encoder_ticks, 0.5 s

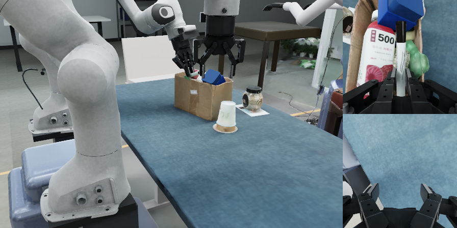R joints -22 -40 22 -154 15 115 -122, 340 -245 295, -1 0 -100, 91 -42 0, 68. L joints -97 -15 99 -141 -17 151 49, 515 208 171, 16 -38 -91, -97 -25 -7, 14. Camera -143 -932 518, 41 83 -38, 90 -44 1
1793,1590,2293,298,2218,3351,659,68,941,1876,3178,445,1857,3763,2602,14

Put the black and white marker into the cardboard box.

1793,1590,2293,298,2218,3351,659,68,941,1875,3178,445,1857,3763,2602,26
